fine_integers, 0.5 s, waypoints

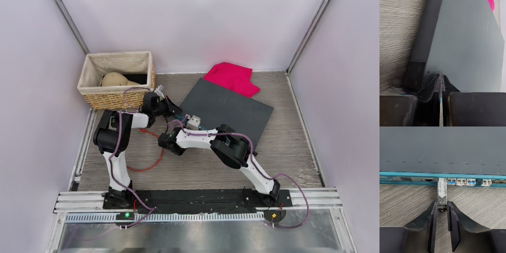R 310 -4 44, 78 -47 -41, -50 -87 4, 13. L 445 80 57, 62 -65 -43, -13 -63 76, 0. Camera -174 6 951, 50 2 -87, -1 -100 -3
30956,-424,4389,23331,-5907,14919,1297,44543,7971,5744,21069,2126,8219,0

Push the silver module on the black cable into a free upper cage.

32061,-1230,4488,23526,-6213,14609,0,44352,8140,5170,21287,2333,8040,0
